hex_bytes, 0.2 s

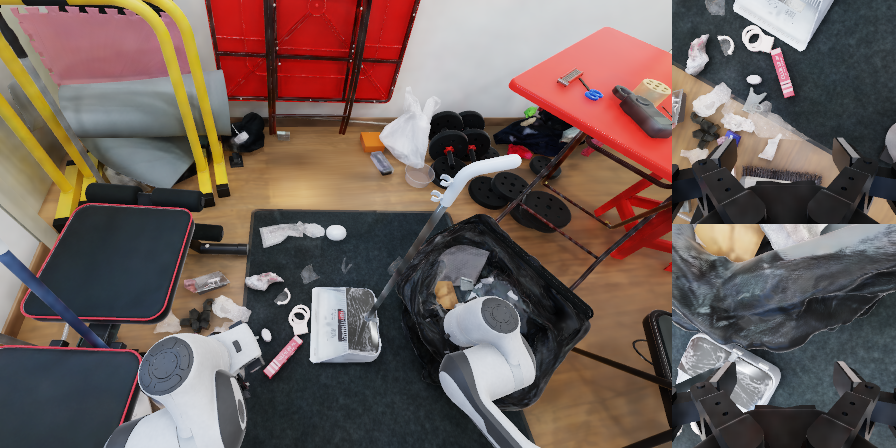R 396 866 285, 6 98 20, 47 15 -87, 85. L -130 777 167, 10 97 21, 55 12 -82, 85. Camera 1197, 10 80 59, 99 -12 0

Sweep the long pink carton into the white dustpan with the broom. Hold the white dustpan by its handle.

7DF78C7CC86D8627250007BB78D6E085987370F003
